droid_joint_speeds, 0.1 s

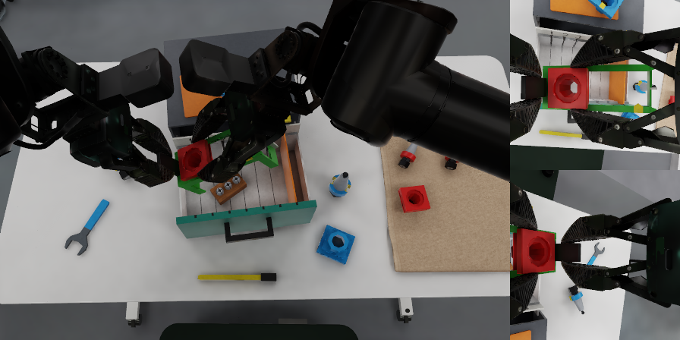R joints -86 -29 74 -103 -46 54 51, 431 86 293, -10 61 -78, 98 17 1, 52. L joints -108 56 -91 -120 60 67 -44, 423 137 288, 6 -37 -93, -99 -17 0, 26. Camera 174 -3 850, 39 1 -92, 0 -100 -1

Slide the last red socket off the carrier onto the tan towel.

[0.00, 0.00, 0.00, -0.01, -0.03, 0.02, -0.04, 0.88, 0.00, 0.00, 0.00, 0.00, 0.00, 0.01, 0.00, 1.00]
